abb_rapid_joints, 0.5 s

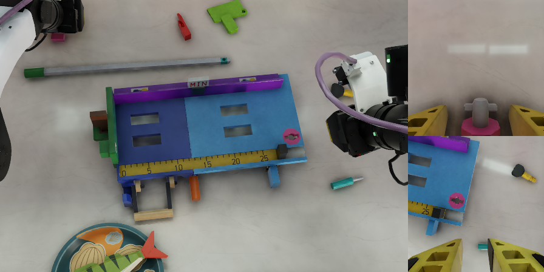R joints 8 77 67 -51 -6 -11, 324 -248 178, 46 17 -87, 34 -94 0, 20. L joints -6 153 134 -36 -3 -5, 644 242 15, 57 0 -82, -1 -100 -1, 51. Camera 3 2 859, 40 -5 -91, -3 -100 4
T_ROB_R: MoveAbsJ [7.7,76.6,66.6,-51.1,-6.3,-10.8], vmax, fine, tool0;
T_ROB_R: g_MoveTo 20.0;
T_ROB_L: MoveAbsJ [-6.3,152.5,133.7,-35.7,-3.1,-4.7], vmax, fine, tool0;
T_ROB_L: g_MoveTo 51.1;

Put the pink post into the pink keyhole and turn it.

T_ROB_R: g_MoveTo 19.9;
T_ROB_L: MoveAbsJ [-6.3,152.5,133.7,-35.8,-3.1,-4.3], vmax, fine, tool0;
T_ROB_L: g_MoveTo 0.0;
